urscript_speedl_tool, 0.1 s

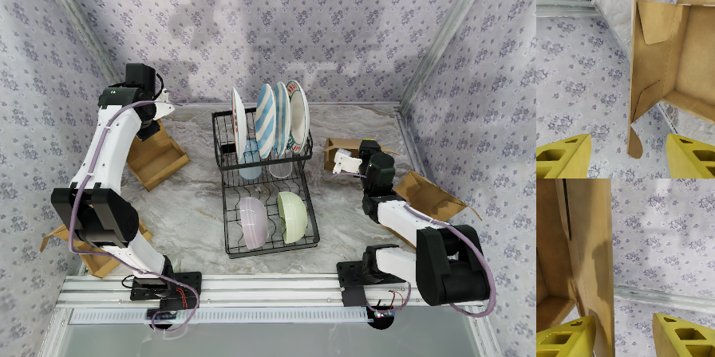R 301 689 514, 9 23 97, 1 -97 23, 34. L -382 588 528, -49 75 44, 55 66 -52, 45. Camera 852, -1 86 50, 100 1 0

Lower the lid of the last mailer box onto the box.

speedl(in_tool([0.004, -0.013, 0.002, 0.19, -0.01, 0.02]), a=5) # right
rq_move(163) # right
speedl(in_tool([0.000, 0.000, 0.000, 0.00, 0.00, 0.00]), a=5) # left
rq_move(132) # left
